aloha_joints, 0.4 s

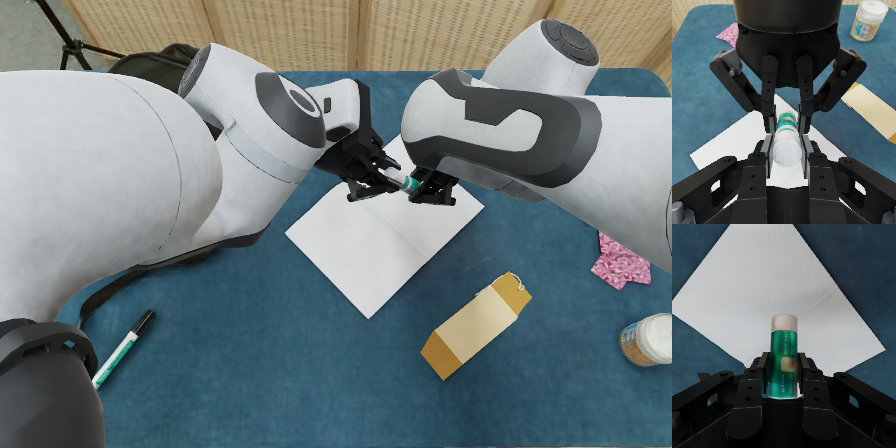R joints -21 8 32 -135 23 142 34, 494 -107 136, -3 31 -95, -100 -7 0, 24. L joints -25 10 2 -131 -72 138 77, 491 -58 172, 5 -70 -71, -100 -7 0, 24. Camera 131 3 834, 39 2 -92, 6 -100 0
[-0.429, 0.167, 0.043, -2.295, -1.263, 2.410, 1.347, 0.28, -0.360, 0.144, 0.552, -2.363, 0.397, 2.481, 0.590, 0.29]

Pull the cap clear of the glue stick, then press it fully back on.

[-0.380, 0.041, 0.088, -2.347, -1.144, 2.324, 1.280, 0.00, -0.363, 0.146, 0.549, -2.371, 0.397, 2.489, 0.583, 0.00]
